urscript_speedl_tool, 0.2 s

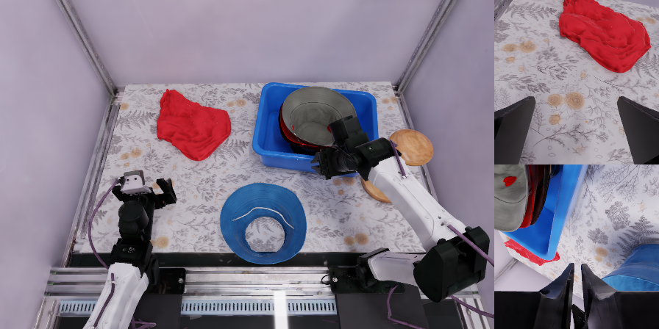R 184 780 466, -10 88 47, 15 48 -86, 9. L -293 848 444, -7 14 99, 98 -15 9, 92. Camera 976, -1 86 51, 100 2 0

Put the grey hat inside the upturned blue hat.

speedl(in_tool([0.027, -0.090, 0.033, 0.01, 0.19, 0.34]), a=5) # right
rq_move(231) # right
speedl(in_tool([0.000, 0.000, 0.000, 0.00, 0.00, 0.00]), a=5) # left
rq_move(0) # left
